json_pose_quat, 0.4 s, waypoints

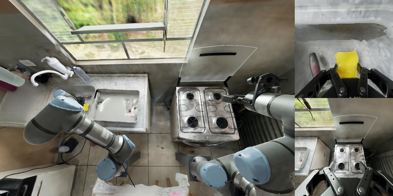R 369 -362 533, 49 1 -87, -1 -100 -1, 87. L 462 719 42, -1 1 -100, -100 0 1, 68. Camera 145 -1 1083, 37 9 -93, 3 -100 -8
{"right": {"position": [0.369, -0.362, 0.533], "rotation": [0.005, -0.967, 0.005, -0.255], "gripper": 0.087}, "left": {"position": [0.462, 0.719, 0.042], "rotation": [0.000, 0.706, -0.708, -0.004], "gripper": 0.068}}

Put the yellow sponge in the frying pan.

{"left": {"position": [0.462, 0.717, 0.019], "gripper": 0.081}}
